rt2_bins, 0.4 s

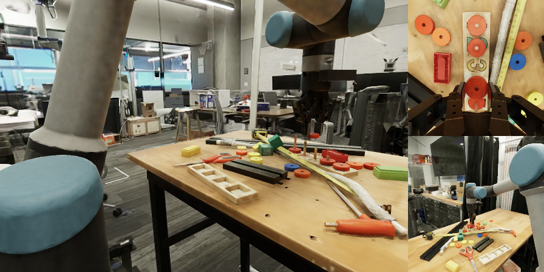R 619 -4 94, 0 0 -100, -94 34 0, 33. Camera -15 -306 218, 62 76 -21, 77 -64 -2

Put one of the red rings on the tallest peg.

0 145 175 126 128 128 128 255
